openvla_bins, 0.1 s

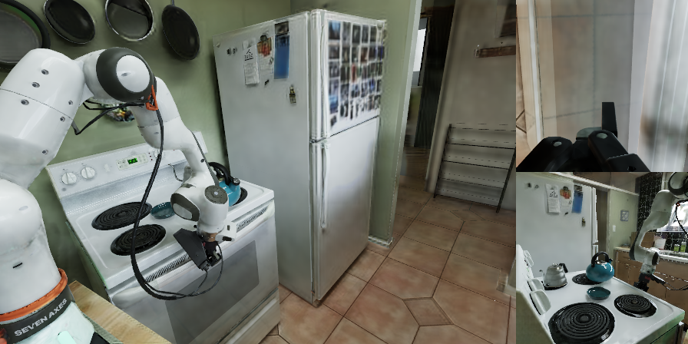R -199 324 946, -23 76 61, -68 -57 46, 49. Camera 837, -8 -93 -36

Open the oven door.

128 128 128 128 128 128 145
